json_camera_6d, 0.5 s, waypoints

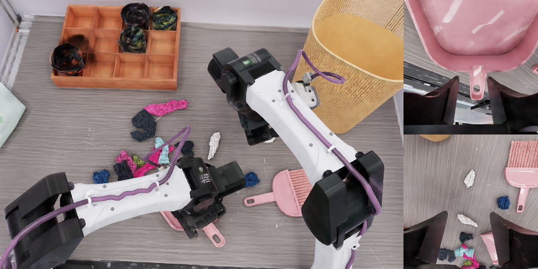R 132 -27 792, 48 16 86, 22 93 -30, 74. L 3 209 802, -3 41 91, 81 -53 26, 48. Camera 863, 2 -40 -92
{"right": {"position": [0.132, -0.027, 0.792], "rotation": [0.851, -0.329, -0.410, 0.216, 0.930, -0.298], "gripper": 0.074}, "left": {"position": [0.003, 0.209, 0.802], "rotation": [-0.587, -0.745, 0.316, 0.809, -0.526, 0.264], "gripper": 0.048}}

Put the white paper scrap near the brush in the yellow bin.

{"right": {"position": [0.158, -0.019, 0.880], "rotation": [0.874, -0.190, -0.447, -0.007, 0.915, -0.403], "gripper": 0.074}, "left": {"position": [0.003, 0.209, 0.803], "rotation": [-0.587, -0.745, 0.316, 0.809, -0.526, 0.263], "gripper": 0.049}}
